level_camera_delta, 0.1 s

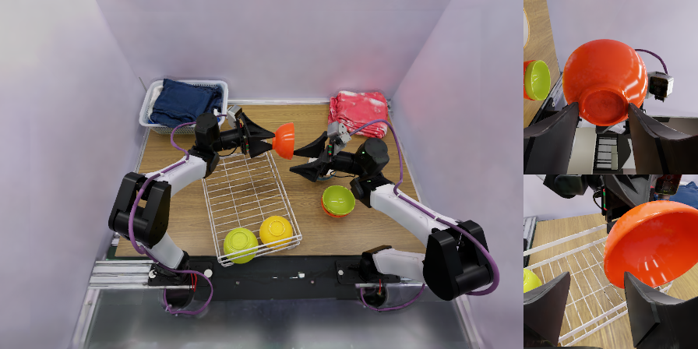R 101 595 386, -98 -7 20, 19 6 98, 56. L 27 594 458, 95 2 30, 1 -100 4, 52. Camera 855, 0 87 49, 100 0 0

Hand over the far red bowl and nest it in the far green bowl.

R490494508503501501501 L501498498502500501488
